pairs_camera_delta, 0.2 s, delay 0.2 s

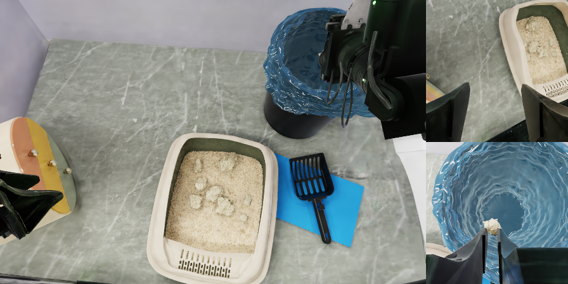R 212 -156 530, -4 -57 82, 100 -7 -1, 13. L -278 72 466, 52 -48 70, 85 33 -41, 59. Camera 770, 0 -34 -94

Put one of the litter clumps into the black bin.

R: position x=+19 y=-25 z=+36 rotation rx=-0.3 ry=+0.8 rz=+5.4 grip=-13 | L: position x=+0 y=+0 z=+0 grip=+1
